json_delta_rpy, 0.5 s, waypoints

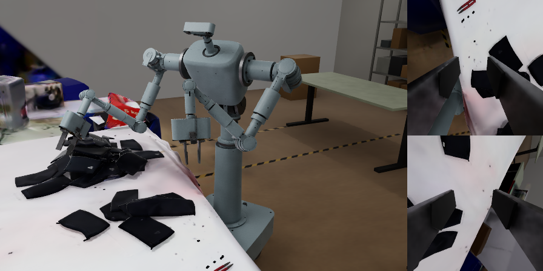R 725 -489 262, 67 5 -74, 74 4 67, 60. L 599 160 311, 18 16 -97, 68 -74 0, 44. Base. Head 0 66. Camera 1725 899 912, -80 -49 -34, -52 85 0

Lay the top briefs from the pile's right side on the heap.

{"right": {"rotation": {"roll": 0.0, "pitch": 0.0, "yaw": 0.1}, "grip": 0.68}, "left": {"position": {"x": -0.1, "y": 0.2, "z": 0.0}}, "base": {"forward": -1.4, "left": -5.0, "turn_left": 2.9}, "head": {"pan": 0.0, "tilt": -0.1}}
